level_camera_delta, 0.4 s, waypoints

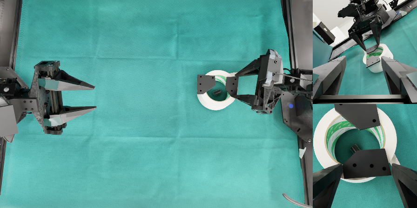R 244 749 205, -69 71 16, 22 -1 97, 59. L -129 570 126, 100 0 -2, -2 56 -83, 40. Camera 814, 2 98 20, 100 -2 0

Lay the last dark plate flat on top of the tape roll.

R499501501499502499512 L500500500499501500501
